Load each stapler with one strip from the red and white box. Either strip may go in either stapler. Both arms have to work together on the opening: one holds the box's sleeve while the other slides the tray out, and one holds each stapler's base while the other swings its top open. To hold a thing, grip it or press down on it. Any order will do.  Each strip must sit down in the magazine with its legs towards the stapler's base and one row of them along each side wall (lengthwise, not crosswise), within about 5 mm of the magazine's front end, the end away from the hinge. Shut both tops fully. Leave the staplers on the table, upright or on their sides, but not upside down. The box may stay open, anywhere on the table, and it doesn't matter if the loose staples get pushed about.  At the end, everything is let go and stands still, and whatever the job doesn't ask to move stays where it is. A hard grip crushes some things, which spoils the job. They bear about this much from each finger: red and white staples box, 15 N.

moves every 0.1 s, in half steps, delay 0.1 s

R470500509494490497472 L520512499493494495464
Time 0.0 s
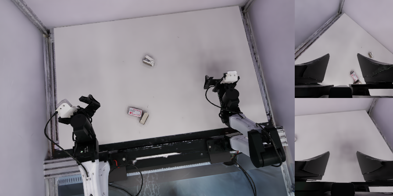C578 R591770338495527596600503505094 L430736297456540581574466557093

R442500519491478492472 L541524499486490489464
R425498526489472490480 L551532496480486486474
R409488535490466488500 L550530494478478484500
R407488535488464488500 L540516491482468485500
R412490532488466488500 L536506492486468487500
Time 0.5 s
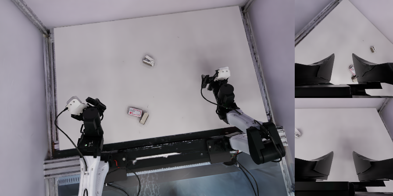C578 R582771341484533593599500516067 L440745297460554574573469561058

R410494529486464487500 L538510490486466487500
R406498527486462486500 L538514490484466487500
R411498526486464486500 L538512490486466487500
R406496527486462486500 L540514491486468487500
R407496525486462487500 L542516489484468487500
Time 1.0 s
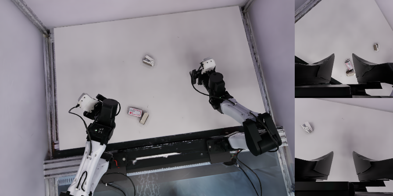C578 R565770347468543585593496537067 L451752296457568559562474574058

R409494523488462488500 L542510491486470489500
R407496521486462487500 L546512493486470489500
R405496521486460487500 L548516490484470489500
R407496521486462487500 L546516490484472489500
R406498519486460487500 L553518489482474487500
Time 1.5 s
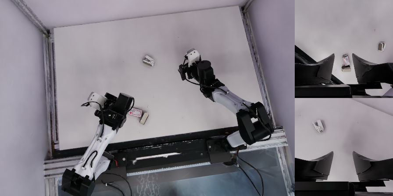C578 R549770353455552572583495555067 L461758296456579543550481585058

R406500517484458485500 L557520487480474485500
R411498513486460487500 L557520487480478485500
R409498513484460487500 L559522486478478484500
R407500509484458487500 L561524486476478484500
R411500509484460487500 L559520486478478484500
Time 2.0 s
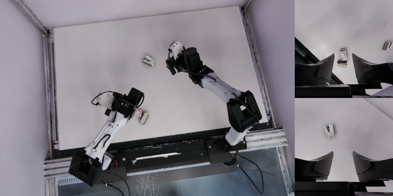C578 R533770359445561557569496572067 L472764296459587528537488592058

R410502507482458487500 L559524486476478484500
R419506501482458487500 L556522483476478486500
R425504500482460487500 L551518484476480488500
R449506487486468489500 L537510484481486491500
R462514484489478492500 L523510484488490496500
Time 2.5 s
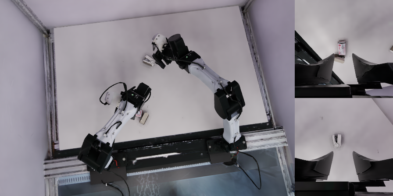C578 R517770365439568540553498585067 L482771295466593512526497597058

R468518483491484494500 L515510484492494499500
R464514494494488497500 L513514486493498503500
R464508500498490500500 L510514488495498503500
R470504499500490500500 L506516491
R474500498502492502500 L502516490
